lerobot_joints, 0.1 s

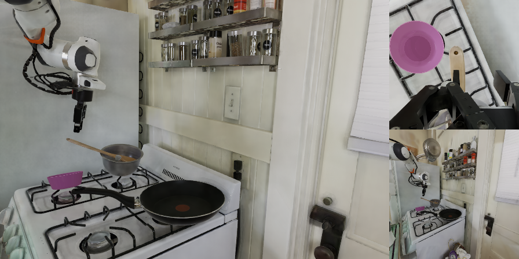R joints 29 12 17 -110 6 119 68, 390 444 247, -14 9 -99, 43 90 2, 46. Camera 77 -629 456, 64 75 -19, 76 -65 4
{"j1.pos": 29.1, "j2.pos": 12.1, "j3.pos": 17.2, "j4.pos": -110.5, "j5.pos": 6.0, "j6.pos": 119.2, "j7.pos": 67.9, "grip.pos": 53}

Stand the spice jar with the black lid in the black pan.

{"j1.pos": 28.2, "j2.pos": 7.0, "j3.pos": 16.0, "j4.pos": -107.3, "j5.pos": 4.2, "j6.pos": 111.9, "j7.pos": 65.4, "grip.pos": 63}
